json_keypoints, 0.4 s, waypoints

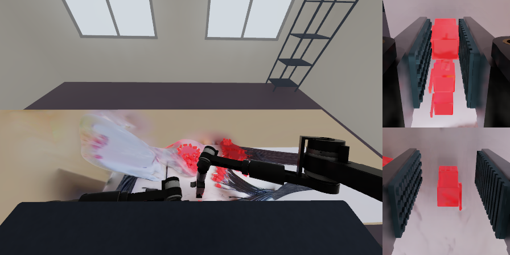R 365 -64 39, 0 1 -100, 100 -5 0, 35. L 222 -35 38, 1 -25 -97, 100 4 0, 16. Base. Camera 105 -2 893, 70 -2 -72, -1 -100 2
{"right": {"points": [365.4, -64.9, 159.2, 337.6, -63.0, 39.2, 393.0, -65.5, 39.2]}, "left": {"points": [220.7, -5.9, 154.6, 240.0, -34.6, 38.2, 203.6, -36.2, 38.3]}, "base": [0.0, 0.0, 0.000]}

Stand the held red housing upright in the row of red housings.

{"right": {"points": [365.0, -66.4, 145.1, 342.4, -64.4, 25.1, 387.6, -66.2, 25.1]}, "left": {"points": [219.0, -8.7, 151.3, 237.0, -37.6, 35.0, 203.2, -39.0, 35.0]}, "base": [-0.1, -0.1, 0.001]}
